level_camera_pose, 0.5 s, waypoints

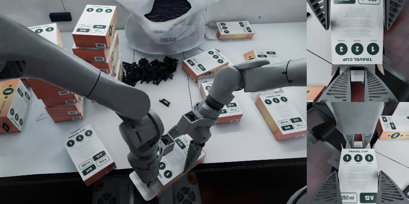R 72 745 331, -44 84 -32, -58 0 81, 117. L -25 771 260, -1 100 0, 58 0 -81, 39. Camera 804, 0 79 61, 100 0 0
R518686333456584468442500581117 L494693315499600500558500419039

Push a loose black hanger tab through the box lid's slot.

R518686333456584468441500581114 L494694315500600500558500419036
